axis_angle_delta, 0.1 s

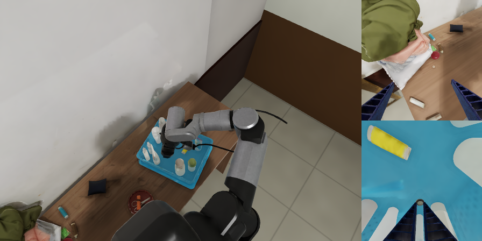R 385 -288 39, 11 8 -99, -64 77 -1, 14. L 245 402 204, 73 -35 -59, -43 -90 0, 103. Camera 25 -61 1063, 37 -34 -87, -70 -71 -2

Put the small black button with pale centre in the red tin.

right position: 0.2 0.2 0.3; rotation: 0.50 -0.84 0.23 0.5; gripper: 0.8
